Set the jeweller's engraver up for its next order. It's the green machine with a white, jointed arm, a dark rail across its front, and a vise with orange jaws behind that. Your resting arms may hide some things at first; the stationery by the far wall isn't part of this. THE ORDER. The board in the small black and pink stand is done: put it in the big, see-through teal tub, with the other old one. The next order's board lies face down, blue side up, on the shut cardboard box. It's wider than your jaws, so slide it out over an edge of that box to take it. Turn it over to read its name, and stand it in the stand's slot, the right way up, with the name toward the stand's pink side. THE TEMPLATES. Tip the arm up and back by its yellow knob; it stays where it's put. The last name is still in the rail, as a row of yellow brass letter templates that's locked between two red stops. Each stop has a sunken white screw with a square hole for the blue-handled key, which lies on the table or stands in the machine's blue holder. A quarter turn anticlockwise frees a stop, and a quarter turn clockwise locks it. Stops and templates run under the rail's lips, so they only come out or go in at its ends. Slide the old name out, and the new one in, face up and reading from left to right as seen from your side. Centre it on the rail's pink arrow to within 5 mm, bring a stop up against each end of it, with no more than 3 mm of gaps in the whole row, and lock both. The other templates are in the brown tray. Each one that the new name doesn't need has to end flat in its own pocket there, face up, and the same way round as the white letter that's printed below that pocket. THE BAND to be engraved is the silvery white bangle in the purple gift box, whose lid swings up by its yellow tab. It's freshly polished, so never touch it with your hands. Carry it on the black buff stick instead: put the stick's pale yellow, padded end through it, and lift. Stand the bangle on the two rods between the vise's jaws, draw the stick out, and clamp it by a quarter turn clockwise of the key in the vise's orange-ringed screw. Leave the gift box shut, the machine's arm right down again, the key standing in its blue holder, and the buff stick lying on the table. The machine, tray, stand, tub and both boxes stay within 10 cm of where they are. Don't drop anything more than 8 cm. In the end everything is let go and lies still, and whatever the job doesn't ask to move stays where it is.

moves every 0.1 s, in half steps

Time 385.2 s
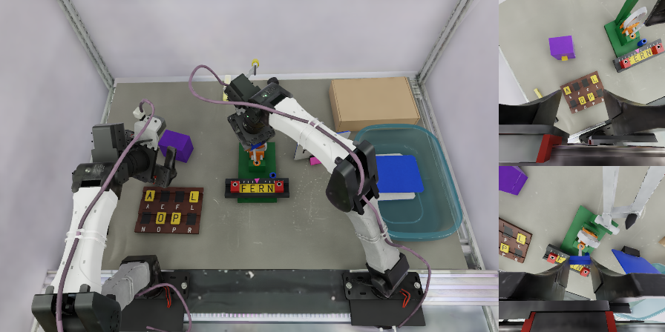C561 R500705382481592534587500549043 L439691358529571564591500459091

R516486487
R516484487500500500490
R514484487
R514484487
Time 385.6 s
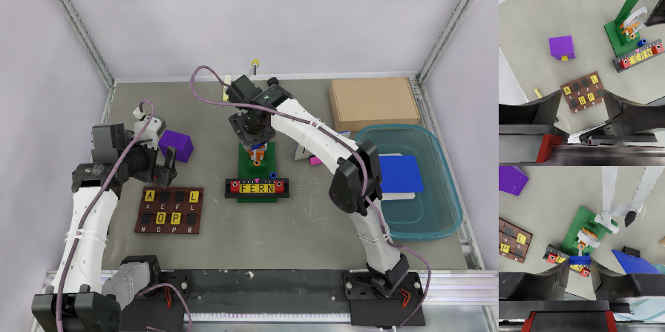C561 R500705382480591535587500549043 L439691358529571564591500459091

R513484489
R513484489
R513484489
R513484489
R513484489
R511484490
R510484492
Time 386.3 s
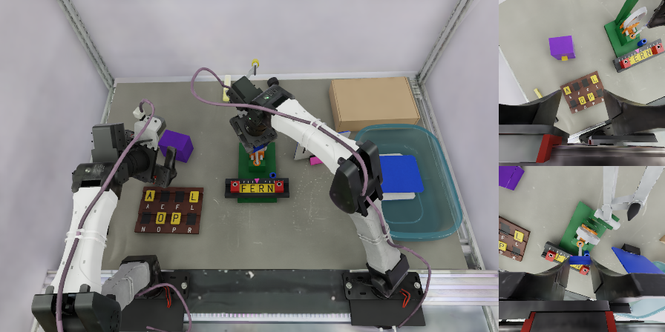C561 R501706380482593533587500549043 L439691358529571564591500459091

R502480500
R500482502
R499482504
R499484504
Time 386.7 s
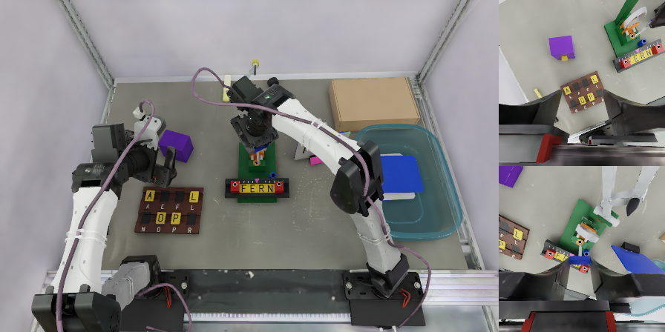C561 R502705379482593533587499549043 L439691358529571564591500459091

R497486505
R491488512505500505490
R489492512505500505490
R489494512505500505490
R489494512505500505490
R489494512505500505490
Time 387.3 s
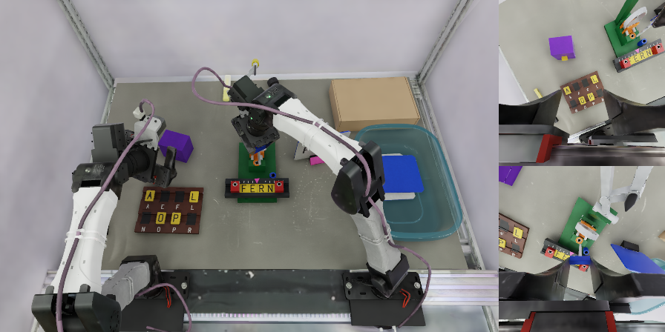C561 R502704379483593532587499549043 L439691358529571564591500459091

R491494510505500505490
R492496508
R495496505
R498498501
